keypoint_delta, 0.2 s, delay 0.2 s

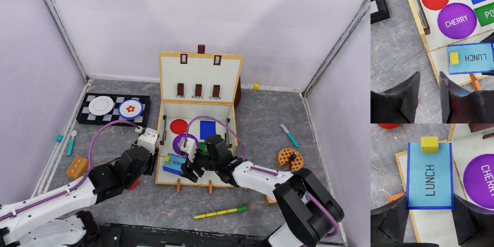R 9 810 343, -80 54 26, 31 2 95, 62. L -111 738 348, 30 55 78, 93 3 -37, 29. Camera 884, 1 83 55, 100 -2 0

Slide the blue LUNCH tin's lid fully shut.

R481509511508493541482489464 L475468504495515489504516487
